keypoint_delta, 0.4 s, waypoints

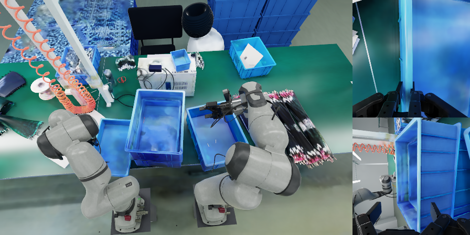R 136 928 547, -90 42 6, 42 91 -3, 88. L -605 1266 486, 32 95 -1, 95 -32 -5, 18. Camera 1347, -1 87 49, 100 1 0

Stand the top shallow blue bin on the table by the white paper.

R500500500 L500512498484505501518494499
